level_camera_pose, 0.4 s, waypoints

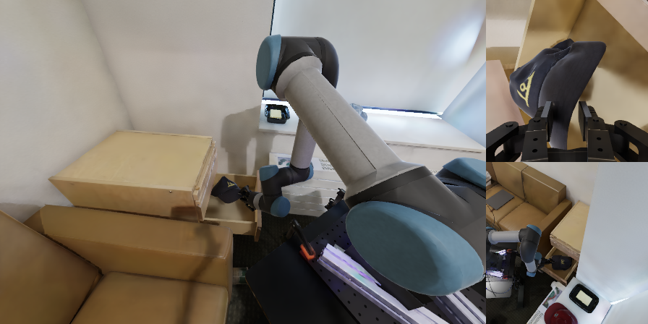R 32 692 557, -48 60 64, 36 80 -47, 26. Camera 500, 3 64 77, 100 -5 0
R508673389452560564536580453026

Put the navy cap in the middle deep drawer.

R504681388458571556544570443032
